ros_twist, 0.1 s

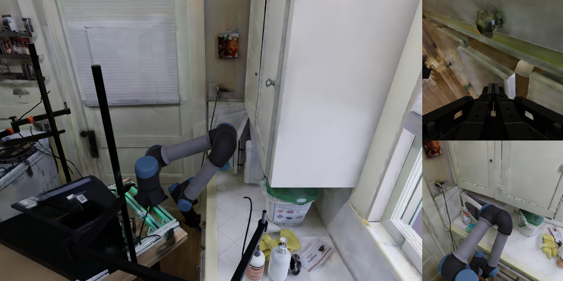R 185 -172 -237, 4 -71 -70, 42 -62 66, 1. Camera -518 -1015 969, 61 63 -48, 72 -69 0

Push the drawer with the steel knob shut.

twist: {linear: {x: 0.034, y: -0.029, z: -0.009}, angular: {x: -0.29, y: 0.04, z: 0.16}}
gripper: {position: 0.000}
